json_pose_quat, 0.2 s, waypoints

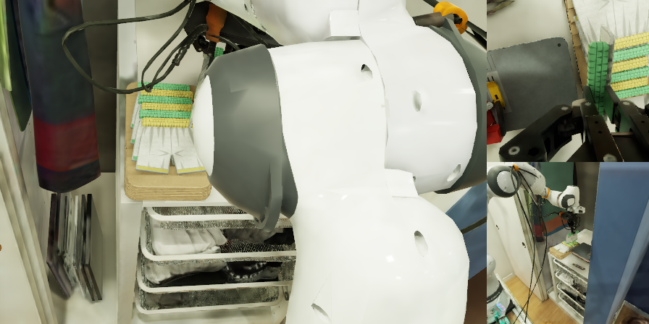R 665 28 198, 0 0 -100, 19 98 0, 17. Camera -10 184 885, 55 -22 -81, -9 -98 20
{"arm": {"position": [0.665, 0.028, 0.198], "rotation": [0.001, 0.098, 0.995, 0.000], "gripper": 0.017}}

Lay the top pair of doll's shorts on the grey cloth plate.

{"arm": {"position": [0.697, 0.009, 0.193], "rotation": [-0.002, 0.298, 0.955, 0.002], "gripper": 0.000}}
